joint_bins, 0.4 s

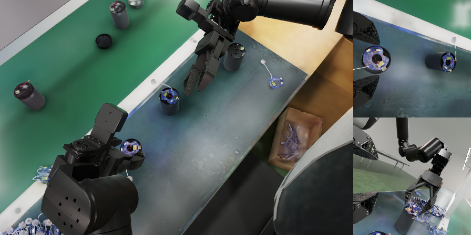R joints -38 -35 41 -75 -46 55 86, 365 -61 183, -34 94 -8, 49 11 -86, 59. L joints -15 38 -27 -116 -22 50 -78, 409 142 91, 9 -50 -86, -98 -18 0, 59. Camera 175 217 792, 26 -29 -92, -75 -66 0

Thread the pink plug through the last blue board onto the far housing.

128 128 128 128 128 128 128 167 125 134 132 117 129 137 119 166
